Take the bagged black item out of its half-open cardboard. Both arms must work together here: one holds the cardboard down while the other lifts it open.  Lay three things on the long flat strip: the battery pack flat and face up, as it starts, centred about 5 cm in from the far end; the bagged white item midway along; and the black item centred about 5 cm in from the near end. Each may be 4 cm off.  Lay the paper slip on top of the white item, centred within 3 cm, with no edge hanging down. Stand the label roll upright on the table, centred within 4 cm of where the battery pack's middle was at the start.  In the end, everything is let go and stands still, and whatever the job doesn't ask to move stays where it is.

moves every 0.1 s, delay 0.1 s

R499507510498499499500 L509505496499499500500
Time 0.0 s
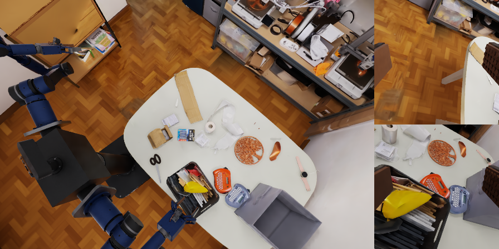C578 R506728202561561550578461451076 L348730405561563548578460452075

R500514518497498498500 L517511492497498499500
R498527530492495497488 L527521487493495499491
R496534541488492496488 L536527483491493499491
R494545548483486496480 L539533481488493501487
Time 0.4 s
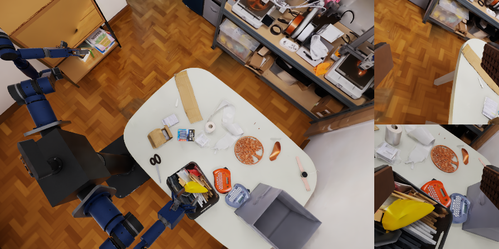C578 R505734214561561551579454460069 L359733401562562547578454458070

R493549554481481496489 L542534480486492500493
R486555555480476501482 L542534479484491500489
R479556558480471505488 L543533479482490500493
R469557554485471512480 L547533477477488501488
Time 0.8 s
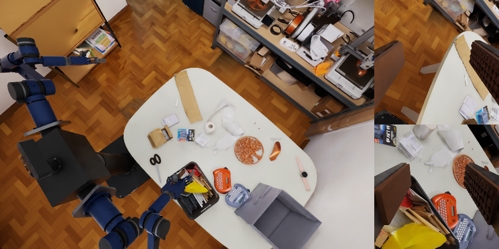C578 R501752239547572552584446499045 L378745391559570540580443481056

R460558551488472518488 L550534474472487501492
R452556542492478523481 L551536471467483502487
R444554536496482526489 L550537470464479504492
R441553531498489525484 L547536469463476507488
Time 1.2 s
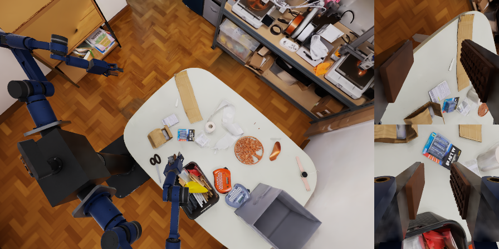C578 R482774261503585552587472540021 L400759380552584518579445527040

R440553529499495524491 L544535469463475509493
R451554524499497517488 L541533468464473510489
R465556519499500510500 L538532469465471513493
R480544512499500505500 L537531468467470515489
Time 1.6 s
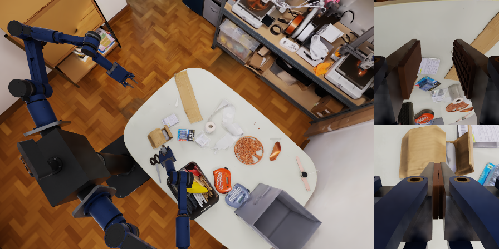C578 R461795274475582551588498547000 L419772365539591486562485577027

R491532505 L537532466468470516493
R498516502 L536532464469470518489
R499506499 L536533464470469520493
R501502499 L539536460472469521491
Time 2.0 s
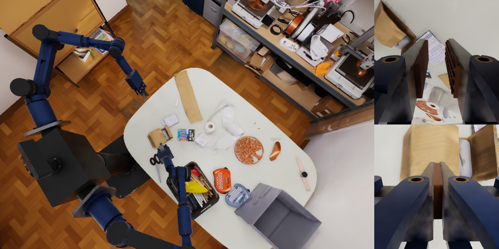C578 R457806277472582550588501548000 L433783352530587461525532591015

R501502499 L542539457474470522495
R501502499 L532541457482480516492
R501502498 L521543460490489510500
R501501499 L510534472496495505500
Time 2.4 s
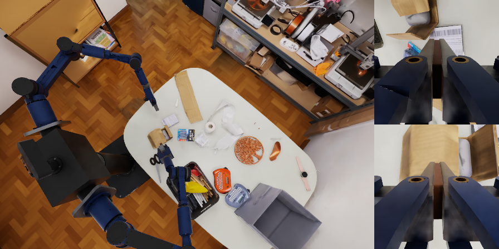C578 R457806277472582551588501548000 L449798334527577443476563574000

L502523482
L499511493
L499504500
L500501503
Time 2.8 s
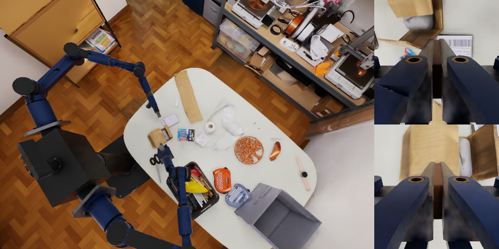C578 R457806276472582550588501548000 L452808325526576441470565570000

L500501503
L500501503
L500500503
hold
R502509498 L501507495
R504517495 L501514488
R506529491 L501523479500499500500
R508538490 L501529473
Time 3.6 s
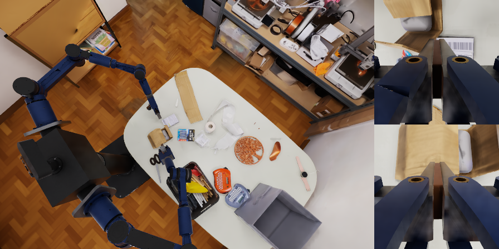C578 R459811275472582551588500547000 L452813322527576441470564570000

R505539492 L501528474
R502535496 L502524477500499500500
R496524506 L502520481
R491514514 L502517484
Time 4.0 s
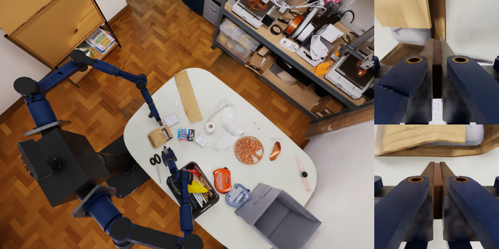C578 R461826273473582551588501547000 L453823312528576442469565570000

R490507516 L503514488
R491504514 L502512490
R495501508 L501507495
R498500503 L500502498
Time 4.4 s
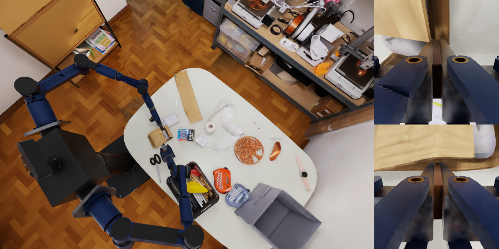C578 R458829279472582550588501547000 L454829307528576442468565569000

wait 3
L500501500
L501502499
L501503498
L501503498
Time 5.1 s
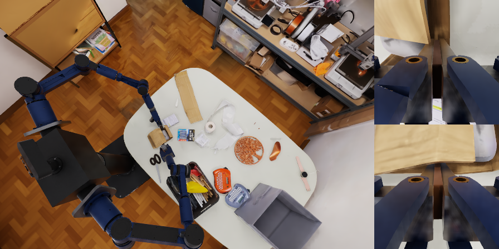C578 R457829279472582551588501547000 L454830307528576442468565569000

L501503498
L501503498
L501502498
L500500499
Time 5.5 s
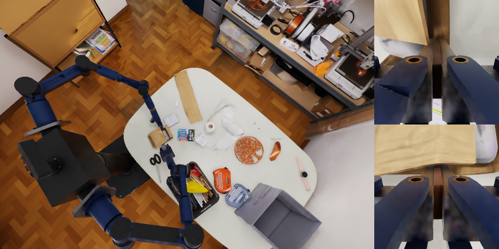C578 R457829279472582550588501547000 L455830306528576442468565569000

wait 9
L500501500
hold
hold
R496492497
R491484495
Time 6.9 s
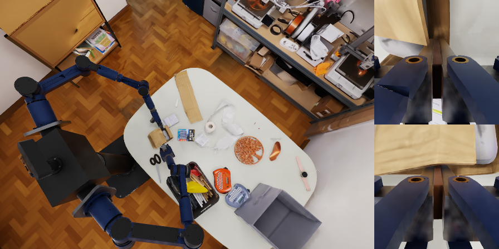C578 R457828279472582550588501547000 L455830306528576442468565569000

R485481493
R481480491
R477484489
R476489488
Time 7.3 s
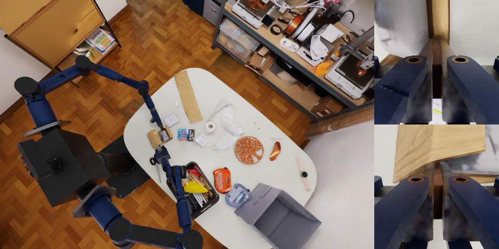C578 R451822276472582550588501547000 L455830306528576442468565569000

R474495487
R473499486
R476502488
R480504490
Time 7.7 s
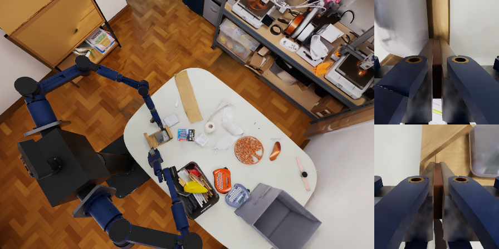C578 R439819271473582551588501547000 L455830306528576442468565569000

R489503495
R497501498
hold
hold
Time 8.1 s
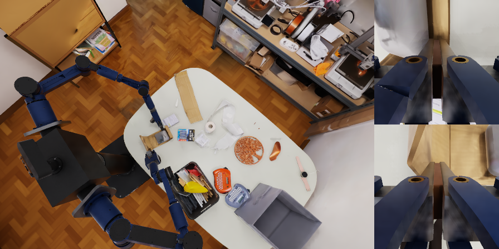C578 R435820269473582551588500547000 L455830306528576442468565569000

R507496492 L497492504
R514493483 L493483509
R529489486500503499514 L494477507505511495514
R540486492499505499508 L496475501510523490508
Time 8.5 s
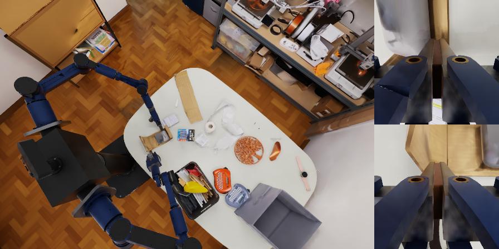C578 R439818264472582551588500548000 L453827307526577442472564571000

R545485510498509500518 L500480496515532486512
R547486526498513500511 L501487493518538483505
R546485532498515499523 L502490491518540483510
R545485532498516499516 L502490491518540484508
